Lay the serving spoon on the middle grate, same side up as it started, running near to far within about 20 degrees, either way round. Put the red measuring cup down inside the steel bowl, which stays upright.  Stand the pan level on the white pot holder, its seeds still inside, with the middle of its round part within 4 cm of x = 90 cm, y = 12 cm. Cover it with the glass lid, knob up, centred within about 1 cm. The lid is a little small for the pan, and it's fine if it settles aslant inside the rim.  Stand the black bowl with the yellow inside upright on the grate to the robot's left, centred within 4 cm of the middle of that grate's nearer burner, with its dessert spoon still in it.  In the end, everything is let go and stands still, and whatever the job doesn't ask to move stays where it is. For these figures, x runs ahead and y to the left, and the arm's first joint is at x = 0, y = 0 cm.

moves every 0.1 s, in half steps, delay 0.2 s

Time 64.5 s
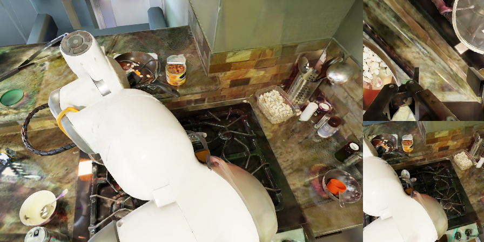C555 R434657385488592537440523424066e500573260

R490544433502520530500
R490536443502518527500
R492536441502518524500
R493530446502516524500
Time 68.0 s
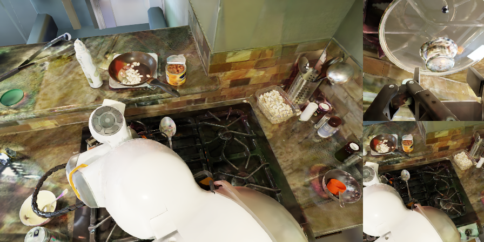C555 R431679361469586541420499440066e503567252

R489530518
R486528517
R486526517
R486520517
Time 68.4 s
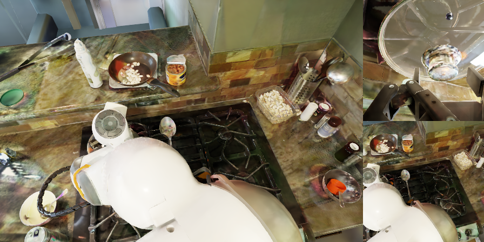C555 R431682361469586541420500440066e503568254

R486516517
R486510517
R486508517
R486508517
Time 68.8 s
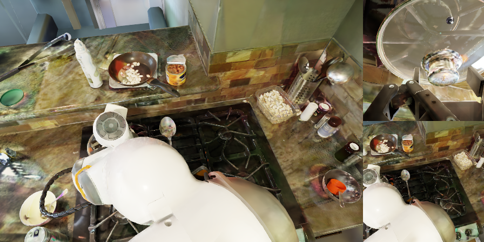C555 R431683361469586541420499440066e502569254

R489508518
R489508515
R492508512
R494506508
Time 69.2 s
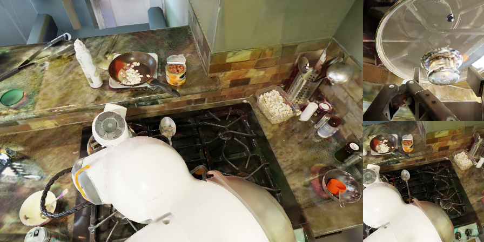C555 R430684362469586541420500440066e501570255

R498502504
hold
R502496499
R503496497
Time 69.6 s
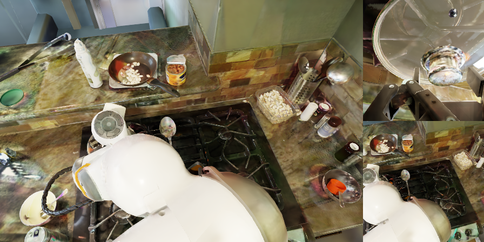C555 R429685364469586541420500440066e501571257

R502498496
R502498496
R502498496
R502498496
R502498496
R502498496
R502498496
R502498496
R502498496
R502498496
R503498495
R503500495
R503502495
R502502496
hold
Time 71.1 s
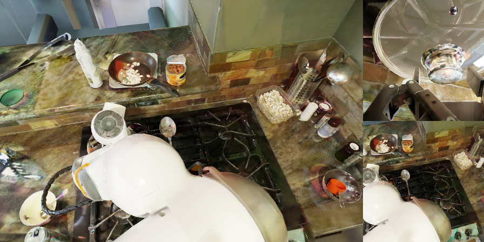C555 R429684363469586541420500440066e501570256

hold
hold
hold
R500500500499500498460
R500500500499500498460
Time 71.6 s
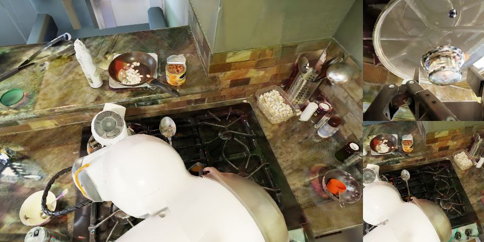C555 R429684363469586541420500440066e501570256

R500500500499500498460
R500500500499500498460
R500500500499500498460
R501500502499500498460
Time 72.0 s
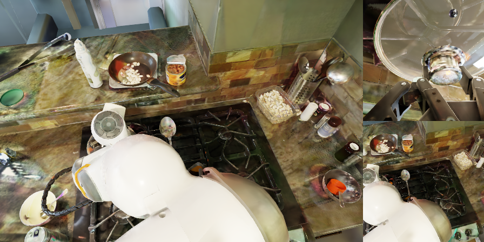C555 R429684363469586541420500440044e501570256

R501500502499500498460
hold
hold
hold
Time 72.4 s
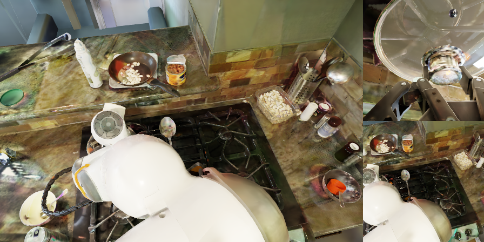C555 R429684363469586541420500440044e501570256

hold
hold
hold
hold
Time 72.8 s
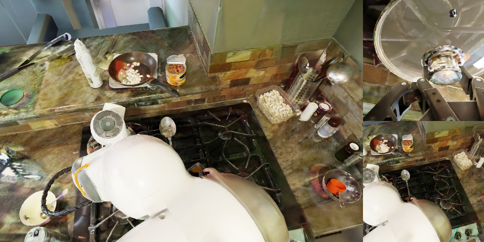C555 R429684363470586541420500440044e501570256

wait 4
R497474503
R497448503
R509406495501506502490
R521368487503512503490
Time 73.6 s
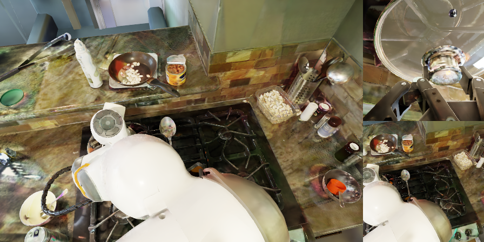C555 R430683363470587540420500440044e502569253

R539342477503516503490
R554334467501518504490
R569336467501518504490
R579344466501516504490
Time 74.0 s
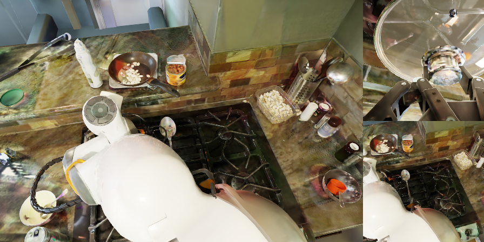C555 R433663363473586542416501445044e505564244

R582354482501514502490
R581362499501512502490
R571380539501510502490
R556394578503510503490
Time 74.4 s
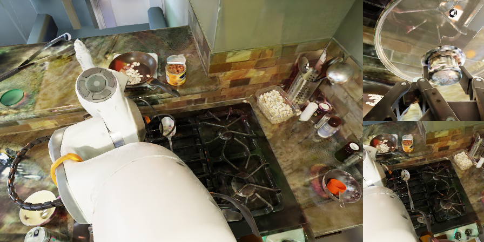C555 R444644361476587544412501452044e509560233

R532428602503506503490
R511458614
R495480620500500503490
R488494597
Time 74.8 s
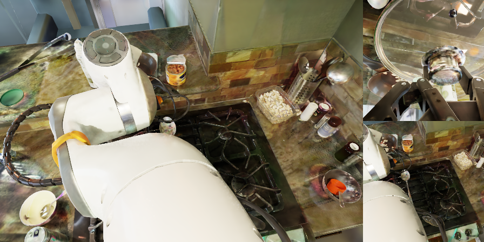C555 R453630372479586546409500458044e511560233

R487498601
R486498604503498500490
R489496613
R489494594
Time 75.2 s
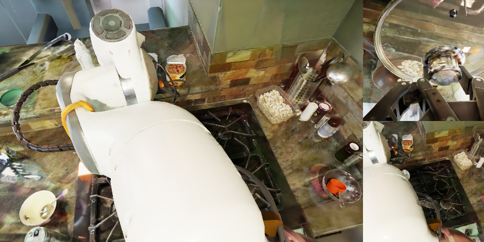C555 R452631384479587545409500459044e509563244

R488498597504500502490
R486500604
R486502612
R486500594503500503490
